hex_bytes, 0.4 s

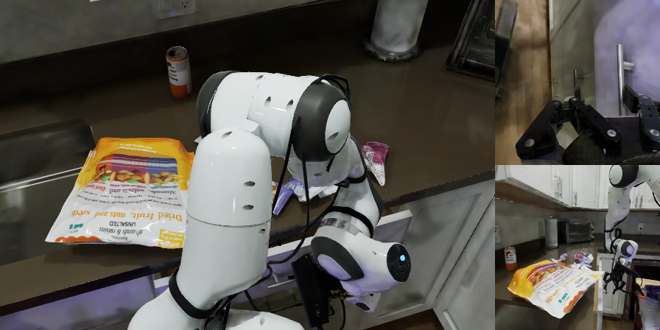R 110 1181 627, -47 83 29, -27 -44 86, 60. Camera 1047, 0 76 65, 100 0 0

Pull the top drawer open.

86A8856C08027FC7FC50F
